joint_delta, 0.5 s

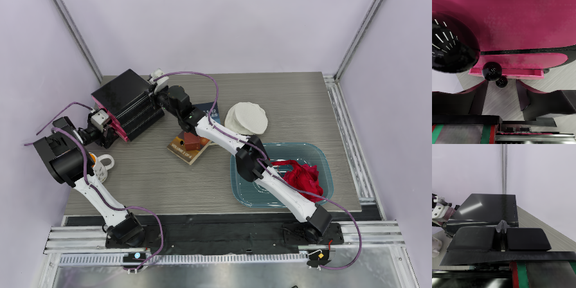R joints 50 164 156 11 0 0, 499 282 200, 64 76 5, 76 -64 -1, 0. L joints 37 117 67 -4 57 64, 428 465 41, 75 -49 -45, -62 -76 -20, 67. Camera -182 17 951, 51 0 -86, -1 -100 -1

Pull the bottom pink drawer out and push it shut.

R500509494469500501500 L499503502502503501461
